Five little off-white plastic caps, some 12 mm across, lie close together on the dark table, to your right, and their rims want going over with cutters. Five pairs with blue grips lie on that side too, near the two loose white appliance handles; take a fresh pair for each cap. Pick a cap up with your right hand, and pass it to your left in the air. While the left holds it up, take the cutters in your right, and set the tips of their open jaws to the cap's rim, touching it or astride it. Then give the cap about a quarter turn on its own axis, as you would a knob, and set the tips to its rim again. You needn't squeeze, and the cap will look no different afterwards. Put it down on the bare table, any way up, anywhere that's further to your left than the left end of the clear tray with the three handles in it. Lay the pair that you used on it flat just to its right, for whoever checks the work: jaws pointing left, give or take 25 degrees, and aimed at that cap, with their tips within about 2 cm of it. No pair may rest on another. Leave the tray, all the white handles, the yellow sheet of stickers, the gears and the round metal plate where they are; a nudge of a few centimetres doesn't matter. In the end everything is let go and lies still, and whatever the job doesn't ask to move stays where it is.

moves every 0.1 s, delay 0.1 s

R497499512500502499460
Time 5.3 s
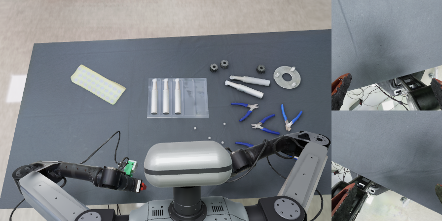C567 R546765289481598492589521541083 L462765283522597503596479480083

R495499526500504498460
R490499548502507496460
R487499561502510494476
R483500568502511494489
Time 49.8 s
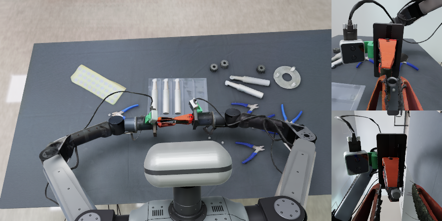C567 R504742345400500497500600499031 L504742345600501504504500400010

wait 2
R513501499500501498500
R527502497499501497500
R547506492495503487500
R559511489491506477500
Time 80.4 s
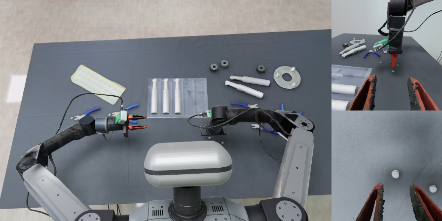C567 R546777339499600501600501504027 L474742344600501504504500400031

L500502498
L500501498
L500501497
L500501498
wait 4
R500509500
R500518500
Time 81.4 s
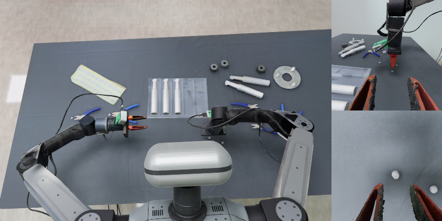C567 R546778340500600501600500503027 L475742344600501503503500400031

R500522498
R500520497
R500514497
R499509498
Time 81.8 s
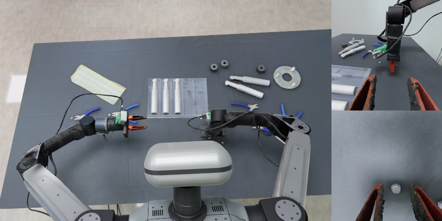C567 R546785340500600501600500502027 L475742344600501503503500400031

R499504499
hold
hold
hold
R499501500500499500473
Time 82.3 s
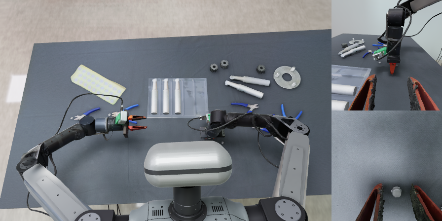C567 R546786339500600501600500502027 L475742344600501503503500400031

R499501500500499500473
R500500499499500500487
R500501499499500500492
R500501499499500500492
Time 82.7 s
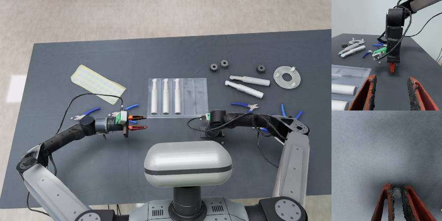C567 R546786340500600501600500503009 L475742344600501503503500400031

R500500499500500500492
hold
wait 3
R496486500500500503492 L504501500500500500490
R493472501500500506492 L508501500500500500490
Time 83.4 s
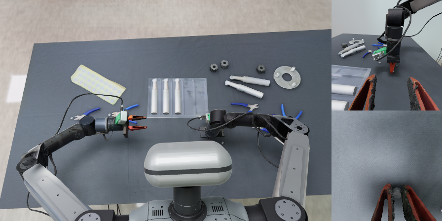C567 R546786339499600500600501503009 L475742344600500503503500400029

R479451507501500522492 L516501500500500500494
R468437514502501537492 L521501499
R467438517503502542492 L523500498
R467446518502503542492 L523500499
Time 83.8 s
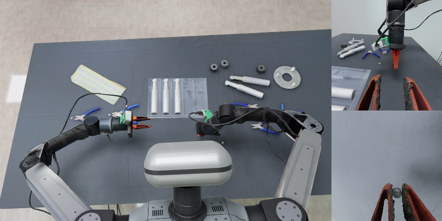C567 R534772338468595496595532504009 L479742344600501504504500400022

R465455514501503543492 L523500500
R464461514500503543492 L523501499
R470473510499503536492 L524500499
R475481509498503530492 L523500499
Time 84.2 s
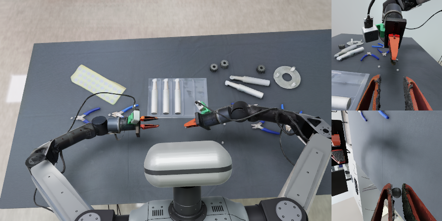C567 R515749342414551497550586504009 L488743345600501504504500400022

R478486506498501525492 L523500499
R480489505497501522492 L523500499
R484491503497501519492 L520500498
R487493502497500516492 L517499498
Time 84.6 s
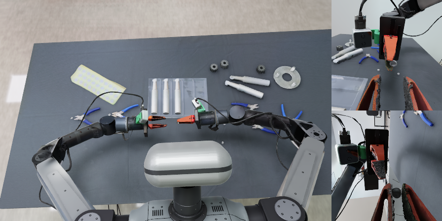C567 R507743344401517498517599503009 L496743345600501504504499400022

R492495501498499512492 L512500499
R495496501499499509492 L509500500
R497497501500500505492 L505500500
R499498501 L502501500
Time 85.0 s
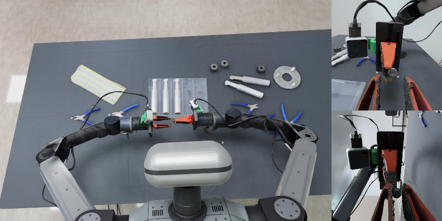C567 R505742344400502497502600500009 L500742345600500503503499400022

R500497502
R500496502
R500496502
R500496502
R500497502
R500497501
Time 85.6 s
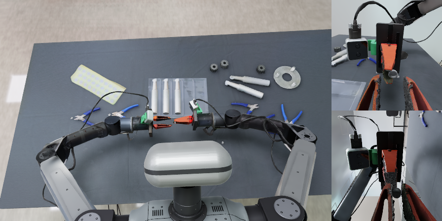C567 R504742344400500497501600499009 L500743345600500503503500400022

R500498501
hold
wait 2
L505499500
L509499499
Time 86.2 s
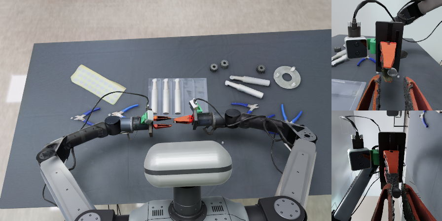C567 R504742344400500497500600500009 L500743345600501504504500400022

L510498499
L508499499
L505499500
L503499500
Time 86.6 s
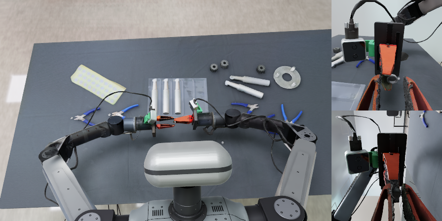C567 R504742344400500497500600500009 L504743345600501503503500400022

hold
hold
hold
hold
L501500500500500500478
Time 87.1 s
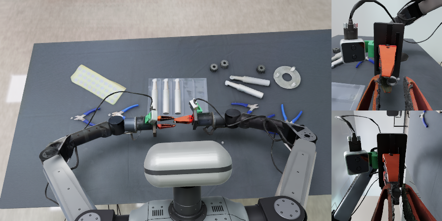C567 R504742344400500497500600500009 L504742345600500503503500400022

L501500500500500500478
L500500500500500500490
L500500500500500500490
L500500500500500500490
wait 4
R500500500500500500524
R500500500500500500524
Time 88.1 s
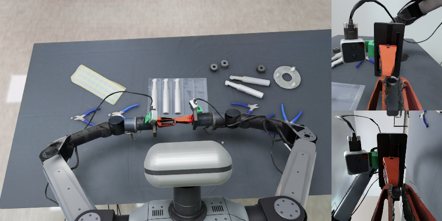C567 R504742344400500497500600500012 L504743345600501503503500400010

R500500500500500500517
hold
hold
hold
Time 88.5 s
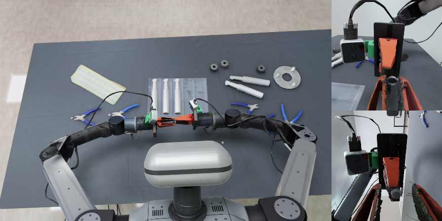C567 R504742344400500497500600500031 L504742345600500503503500400010

hold
R514501502500501498500
R529503503500501497500
R550508509498508485500
R564512515497515474500
R562507516500515475500 L497500500496500503490
